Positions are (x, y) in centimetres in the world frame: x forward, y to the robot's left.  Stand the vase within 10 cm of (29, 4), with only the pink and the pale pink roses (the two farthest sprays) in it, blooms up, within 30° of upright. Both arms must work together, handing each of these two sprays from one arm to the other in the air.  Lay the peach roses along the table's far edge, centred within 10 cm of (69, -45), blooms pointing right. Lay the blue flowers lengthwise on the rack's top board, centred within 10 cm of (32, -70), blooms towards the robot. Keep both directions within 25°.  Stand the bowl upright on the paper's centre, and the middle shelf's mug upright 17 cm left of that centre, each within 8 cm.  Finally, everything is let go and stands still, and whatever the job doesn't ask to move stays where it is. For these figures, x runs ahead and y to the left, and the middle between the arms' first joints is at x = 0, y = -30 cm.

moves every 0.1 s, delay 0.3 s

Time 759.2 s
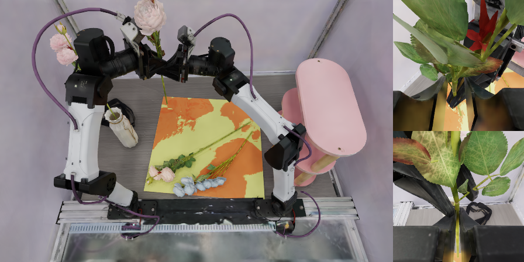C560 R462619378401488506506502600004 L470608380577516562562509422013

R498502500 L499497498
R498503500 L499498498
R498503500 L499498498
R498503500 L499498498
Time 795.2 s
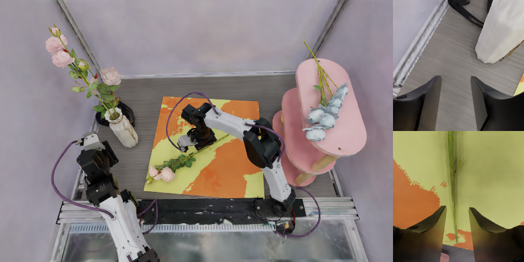C560 R505723364497600498448500585033 L398692341461544581590500544040

R499497501
R499497502
R499497501
R499497502
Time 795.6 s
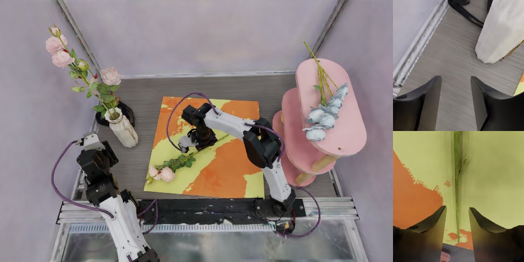C560 R506723364499600497448502585033 L398692341461544581590500544040

R499497501
R499497501
R498497501
R499497501
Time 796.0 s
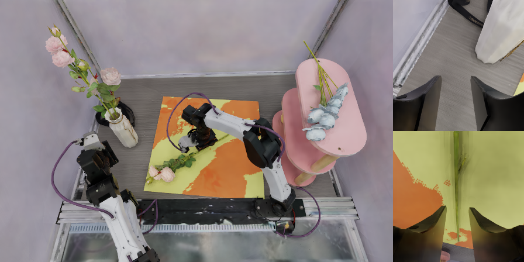C560 R506723364499600497448502585033 L398692341461544581590500544040

R499497501
R499497501
R499497500
R499497500
R499498500
R499501500
R499504499
R499506499
R499509499
R498511500
R498512500
R497513499500500501495
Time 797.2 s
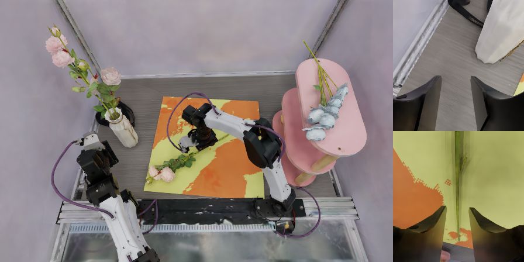C560 R506723364499600497448502585033 L398692341461544581590500544040

R496514499500500501495
R496513500500500501495
R496514499
R496515499
